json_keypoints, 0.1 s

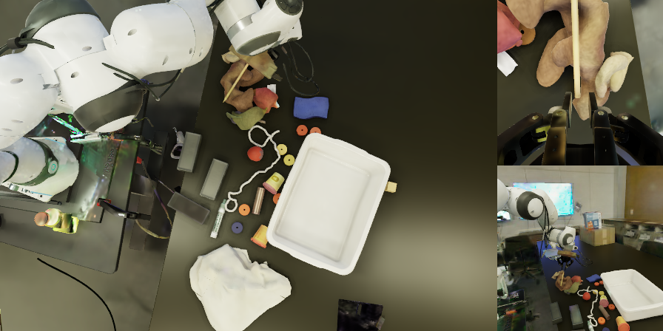R 491 465 102, -24 8 -97, -89 37 25, 23. Camera 568 -47 1139, -3 15 -99, 98 18 0
{"arm": {"points": [519.3, 455.3, 218.0, 510.0, 457.0, 96.5, 471.9, 472.8, 107.0]}}

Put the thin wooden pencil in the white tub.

{"arm": {"points": [516.4, 458.7, 198.4, 508.4, 462.0, 76.8, 470.8, 477.7, 87.0]}}
